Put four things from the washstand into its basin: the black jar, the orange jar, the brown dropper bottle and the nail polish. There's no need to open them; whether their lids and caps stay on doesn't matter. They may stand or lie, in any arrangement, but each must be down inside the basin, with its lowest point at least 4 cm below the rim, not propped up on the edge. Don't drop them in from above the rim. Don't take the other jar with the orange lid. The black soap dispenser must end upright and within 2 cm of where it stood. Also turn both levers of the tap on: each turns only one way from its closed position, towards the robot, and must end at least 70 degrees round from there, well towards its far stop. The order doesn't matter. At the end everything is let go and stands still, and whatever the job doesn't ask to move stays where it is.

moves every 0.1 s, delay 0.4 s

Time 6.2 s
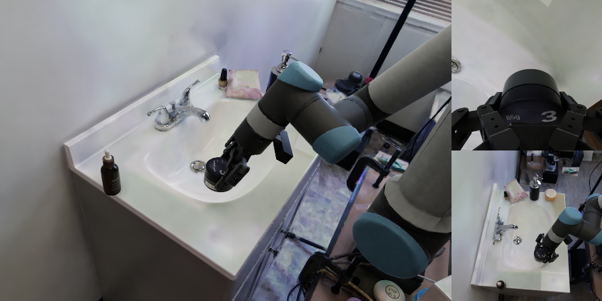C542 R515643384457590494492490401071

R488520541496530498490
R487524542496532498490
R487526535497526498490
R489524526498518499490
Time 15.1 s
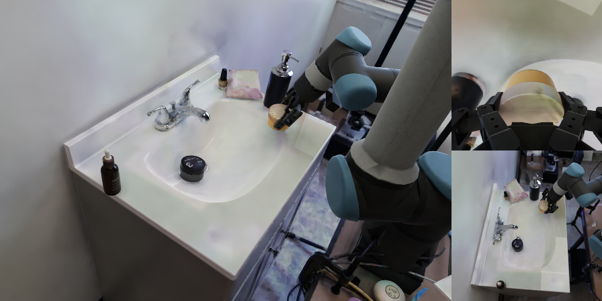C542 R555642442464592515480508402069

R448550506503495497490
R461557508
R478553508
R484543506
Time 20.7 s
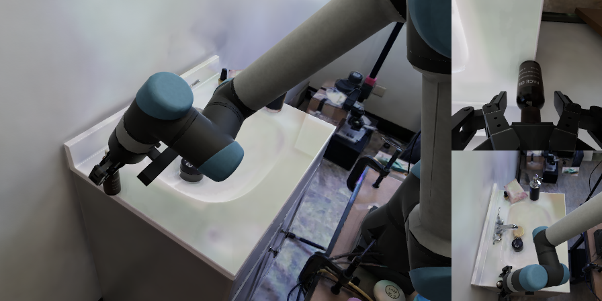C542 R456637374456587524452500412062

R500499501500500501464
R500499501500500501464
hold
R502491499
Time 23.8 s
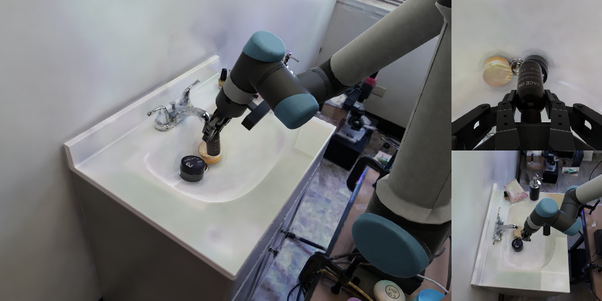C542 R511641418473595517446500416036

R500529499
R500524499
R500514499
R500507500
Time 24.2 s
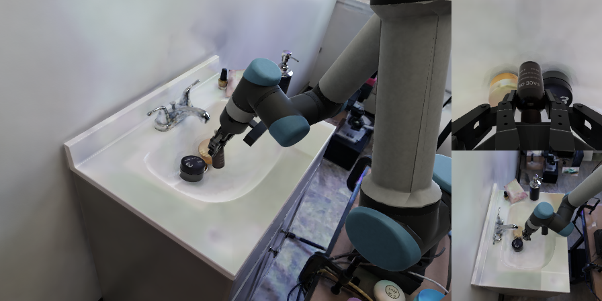C542 R516661425475595516445500416036

R500501500500500500518
R500501500500500500518
R500501500500500500518
R500501500500500500514
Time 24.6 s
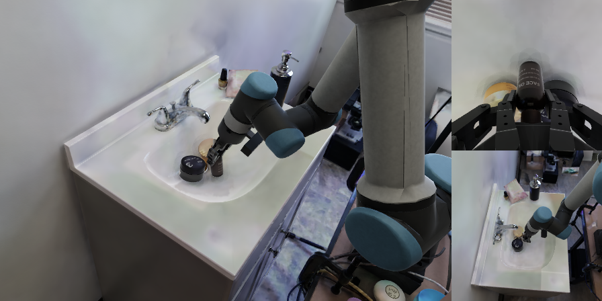C542 R516668425475596516445500416036

hold
hold
hold
hold
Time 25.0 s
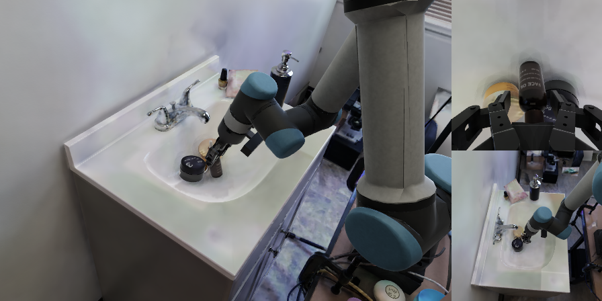C542 R516668425475596516445500416053

hold
R502493498
R504485497
R509464495
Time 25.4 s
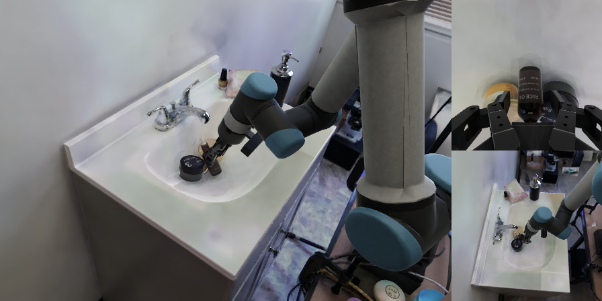C542 R516668425475596516445500416054

R513450495
R512440508499497499500
R508442523499494498500
R503444542499491497500
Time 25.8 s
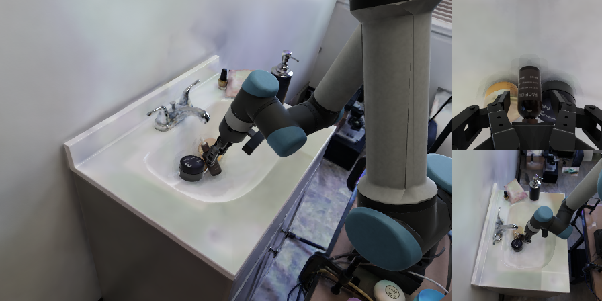C542 R517665424475596516445500416054

R500445550499490496500
R499449560498488495500
R499453563498487495500
R500465569498486495500
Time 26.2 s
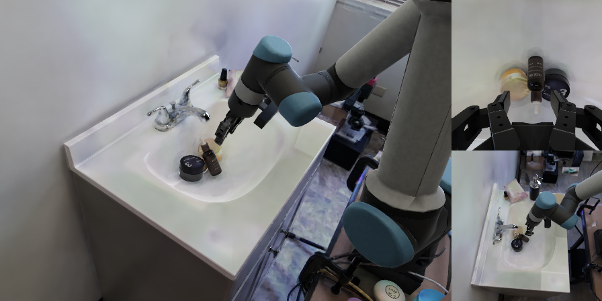C542 R520645428477596514449500414054

R499476572499486495500
R499491575498487495500
R499500576499487495500
R500510571498489495500
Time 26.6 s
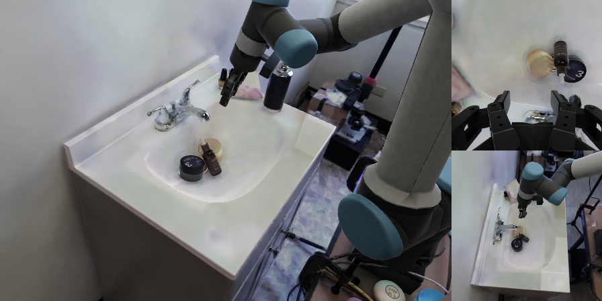C542 R520628449481598508463501407054

R500513567499490495500
R501512548499494497500
R501510533499495498500
R501505513
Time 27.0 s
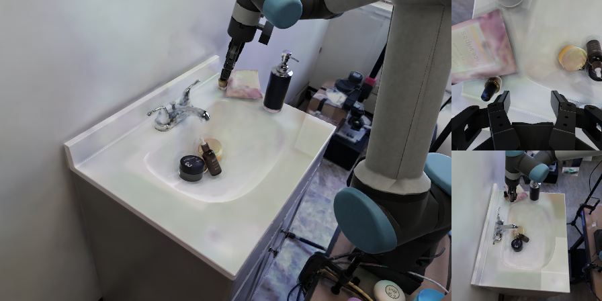C542 R520625476486599504479501402054

R501502506
hold
hold
R499509499
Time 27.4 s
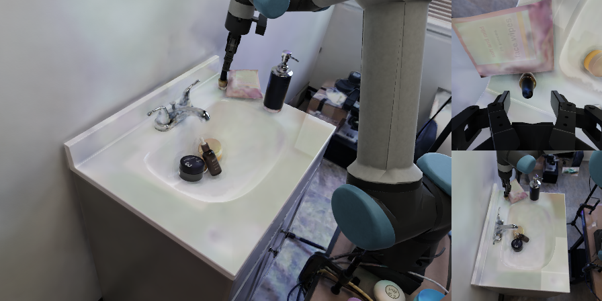C542 R520629492489599501487500401054

R497518499
R495533499
R495541499
R496539499
R497531499
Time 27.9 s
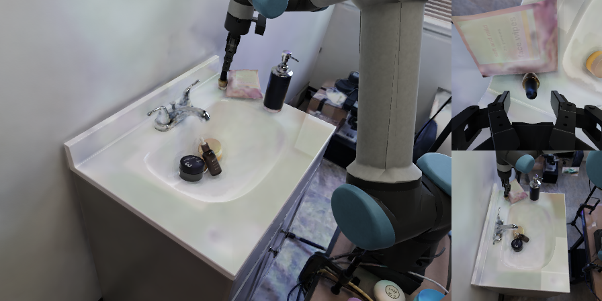C542 R519629493490599501488500401054

R498516499500500500460
R499508498500500500460
R500502498500500500460
R500501498500500500461
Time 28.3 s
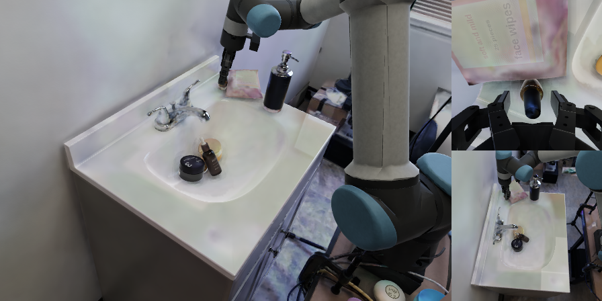C542 R518643493489599501488500401054

R500501498500500500470
R500501498499500500470
R500501498499500499470
R500501498
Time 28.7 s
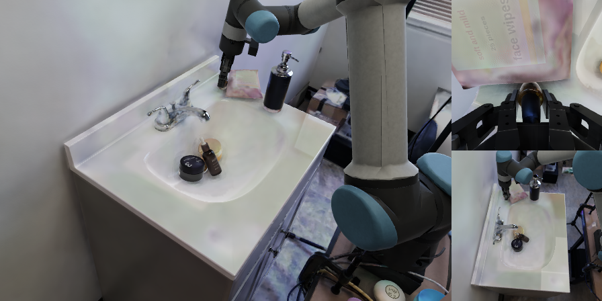C542 R517646493489599502487500401030

R500496498
R500490499
R500477499
R499467500
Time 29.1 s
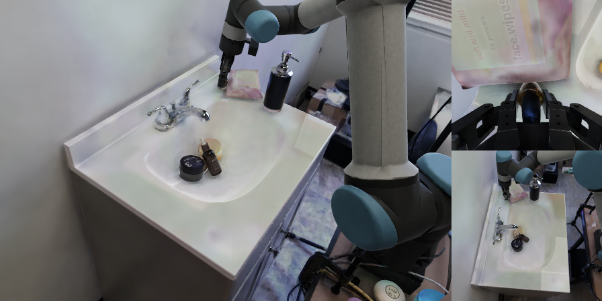C542 R517646493490599501487500401030

R499468501
R499475501
R499486501
R499490501
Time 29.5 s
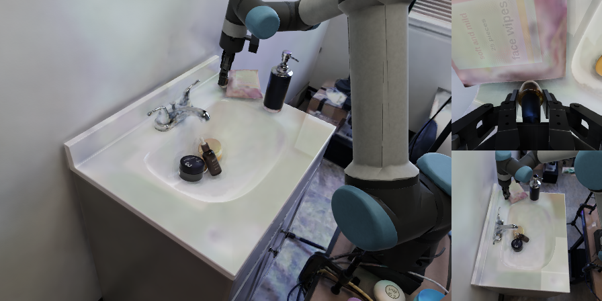C542 R518642492490600500487499401030

R499494502
R499494502
R499496501
hold
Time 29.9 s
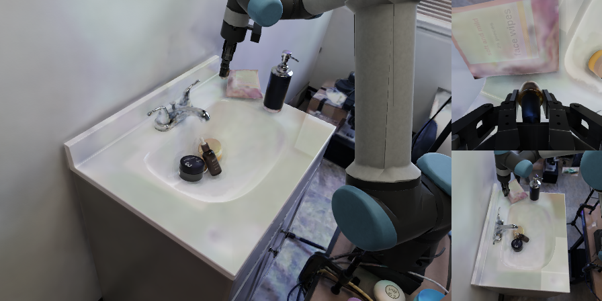C542 R518635492490600500487499401030

hold
hold
hold
R499501493
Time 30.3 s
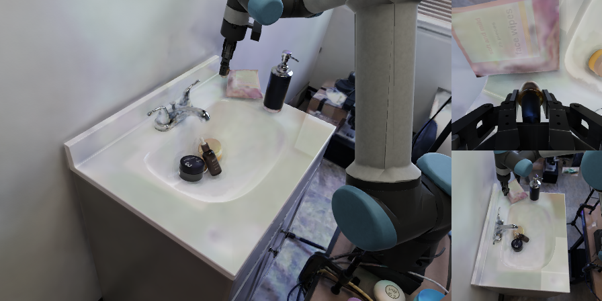C542 R517634493490600501487499401030

R499501485
R498503465501499498490
R497505450501498496490
R497509434500496495490
R499511430500496495490
R504515426500496494490
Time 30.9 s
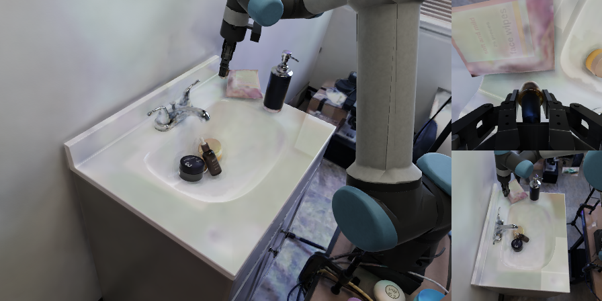C542 R517634491490600501487500401030

R507517427501496493490
R513522429500496493490
R516526432500496494490
R519536441500496494490
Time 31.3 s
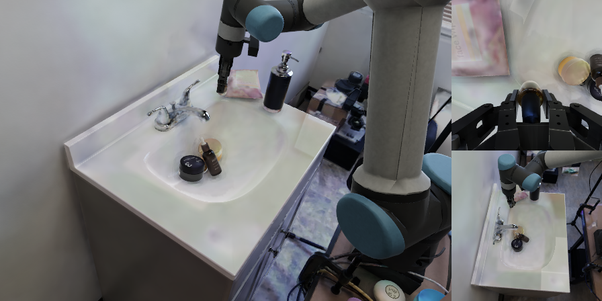C542 R516637467496600501492501400030

R519543448500496495490
R516553468500498497490
R513558483
R509552496
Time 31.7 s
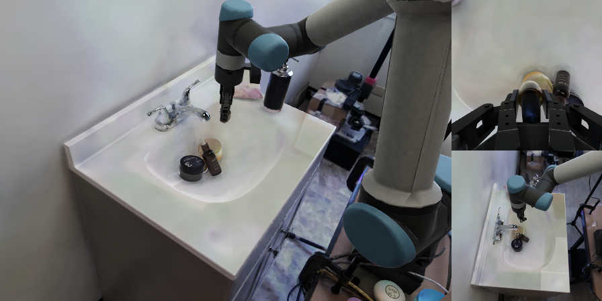C542 R520645442504600501497502400030

R508543498
R506530499
R506526499
R505515498
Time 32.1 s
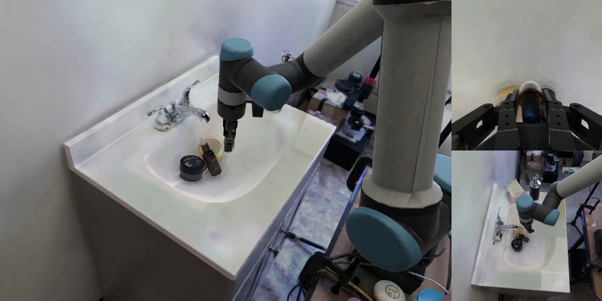C542 R525662431507600502500502400030

R504509498
R503504498499500499517
R503503498499500499517
R503502499500500499517
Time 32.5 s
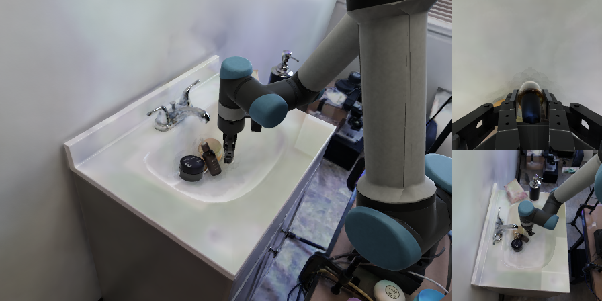C542 R526672431507600502500502400030

R501501500500500500512
hold
hold
hold
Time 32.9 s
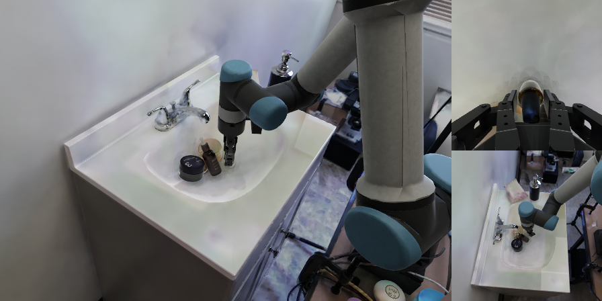C542 R527673431508600502500502400041

hold
hold
R500493500
R499485499
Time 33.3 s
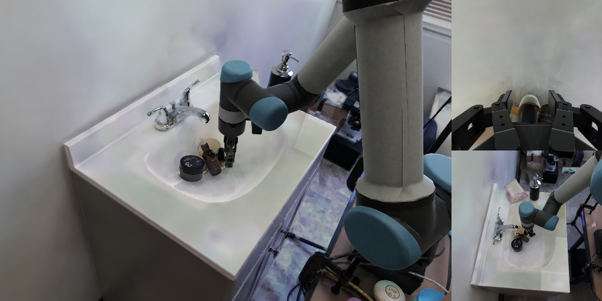C542 R527674431508600502500502400047

R496464501
R493448502
R486434511501506503500
R481431518502511506500
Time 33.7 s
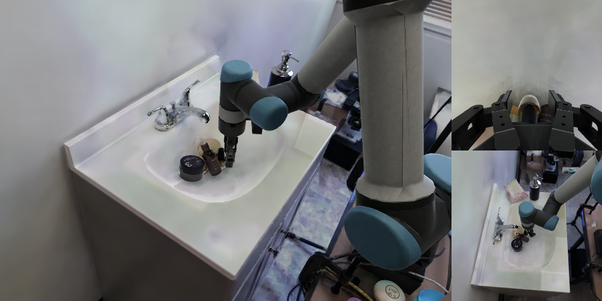C542 R527673431508600501500502400047

R476430526503515508500
R475430527503515508500
R473432529502514507500
R473433530502514507500
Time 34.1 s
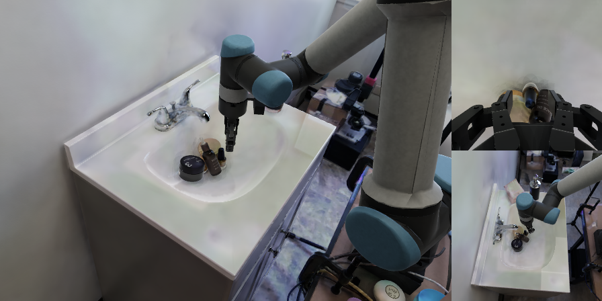C542 R524655433507600501496501400047

R468441536502515508500
R465450541502517509500
R461476545502518510460
R461497545502518509460
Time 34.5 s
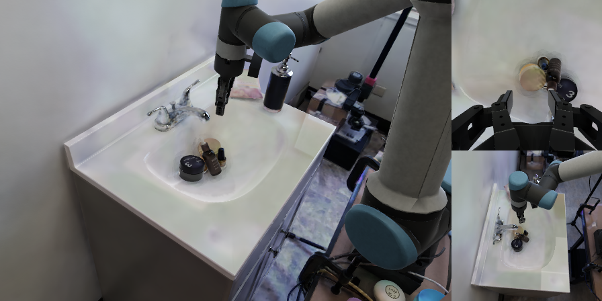C542 R517634441499600503479503402047

R463519542502516508460
R466526539502513507468
R478536524501507504483
R487541513501503502493
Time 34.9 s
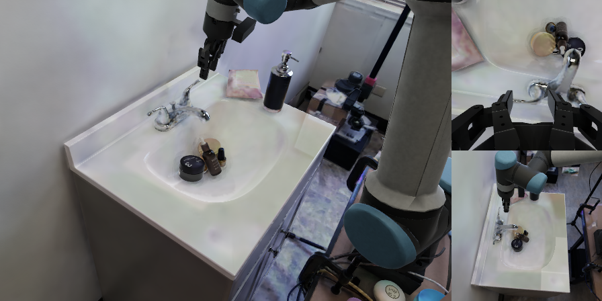C542 R503617457489599507458502409039

R499534501
R505526498
R517512491
R525506488
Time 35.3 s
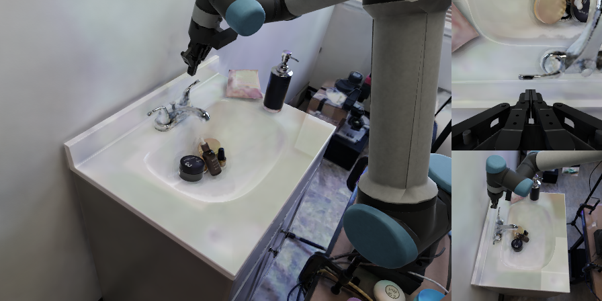C542 R493627469483598511445500417001

R526500480
R522499475
R513499474
R507498477
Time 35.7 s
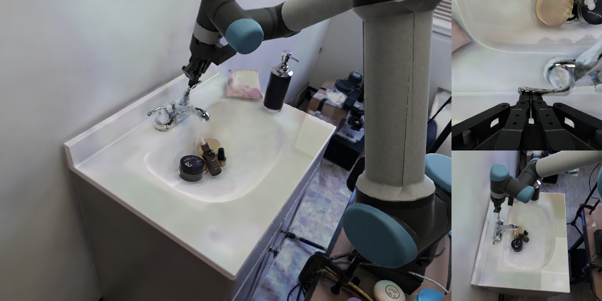C542 R496636468483598512445500417001

R501498487
R500497493
R500498499
R500498499
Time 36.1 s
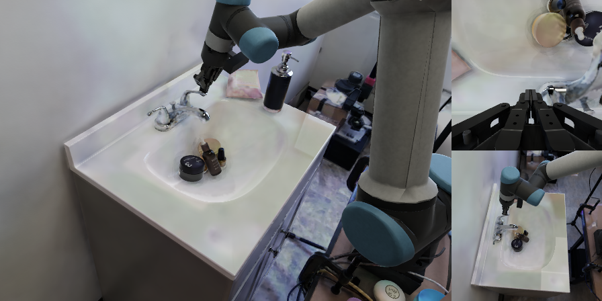C542 R503636460483598512445500417001

R500498499
R500498499
hold
hold
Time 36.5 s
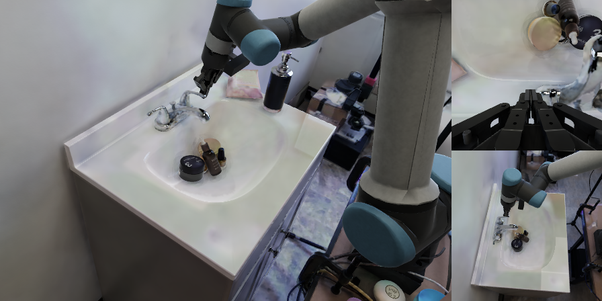C542 R503636457483598512445500417001

hold
R500492500
R500484501
R498470500
R495462499
R482468488
R470481478
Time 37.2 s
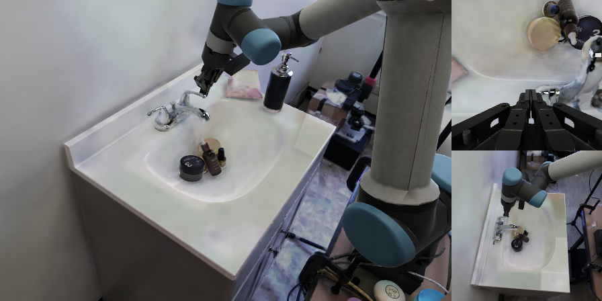C542 R503635457483598512445500417001

R454493464
R446497458
R440500454
R440502454
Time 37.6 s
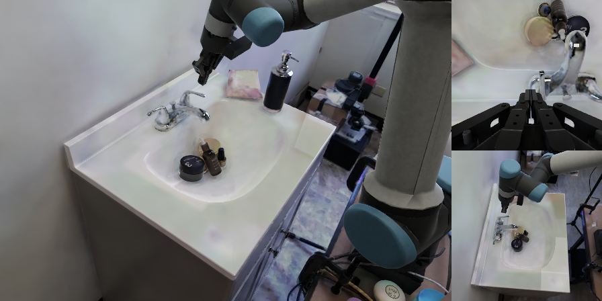C542 R500624455483598512445500417001

R449506460
R458510467
R475524481
R486536490
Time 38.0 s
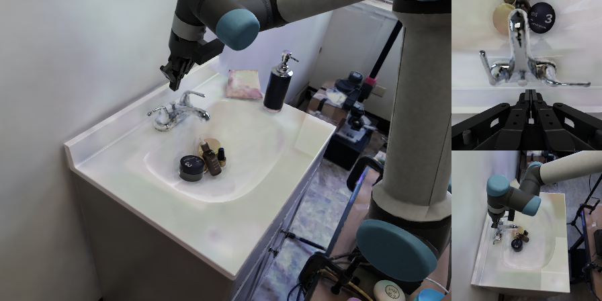C542 R481622440483598512445500417001

R499536495
R504528494
R515514488
R522509483
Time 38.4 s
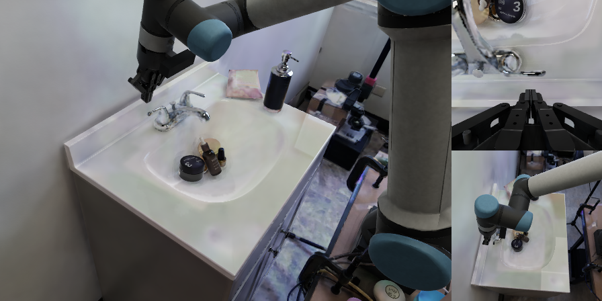C542 R467627429483598512445500417001

R530503485
R533502492
R530501501
R524501505
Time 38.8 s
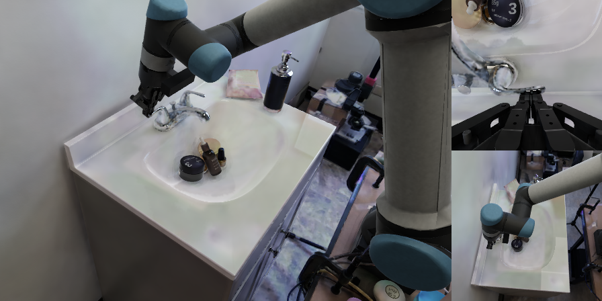C542 R470635426482598512445500417001

R512500505
R506500502
hold
hold
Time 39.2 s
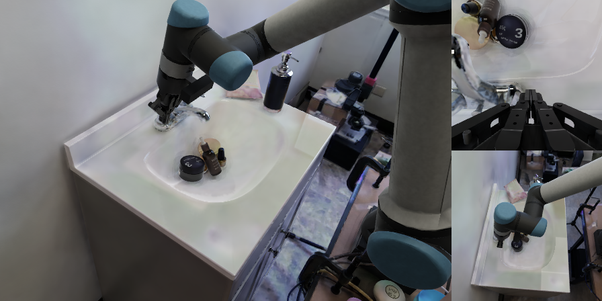C542 R480636423483598512445501417001

hold
hold
R500491500
R499482500
